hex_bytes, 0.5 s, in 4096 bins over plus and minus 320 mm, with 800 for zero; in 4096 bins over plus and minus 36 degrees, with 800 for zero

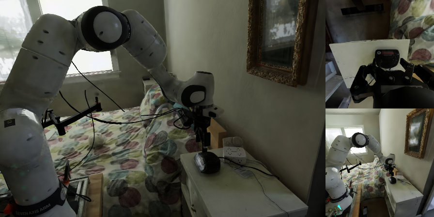R 151 479 795, -2 100 1, -14 -1 99, 84. Camera 602, -2 33 94, 100 6 0

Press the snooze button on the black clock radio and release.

8017FD7FB7FF80580F000
